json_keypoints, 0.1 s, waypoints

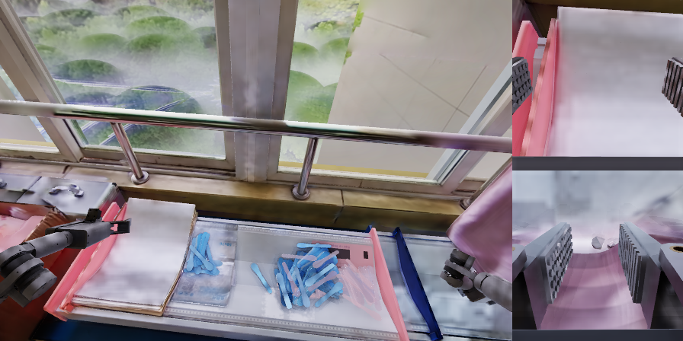R 418 -807 -53, 17 -80 -57, 98 21 -1, 32. L 481 438 162, 72 0 -69, 0 -100 -1, 81. Base. Camera 58 4 809, 72 1 -69, 4 -100 3
{"right": {"points": [397.8, -711.0, 15.2, 392.3, -812.8, -53.3, 443.3, -802.0, -53.6]}, "left": {"points": [394.8, 437.8, 245.1, 481.3, 387.7, 161.8, 481.7, 488.3, 162.4]}, "base": [0.0, 0.0, 0.000]}

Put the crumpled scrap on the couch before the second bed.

{"right": {"points": [399.4, -713.5, 14.6, 393.1, -815.4, -53.9, 445.5, -804.4, -54.2]}, "left": {"points": [394.5, 437.9, 244.3, 480.8, 387.7, 160.8, 481.4, 488.3, 161.6]}, "base": [-0.1, -0.1, 0.000]}
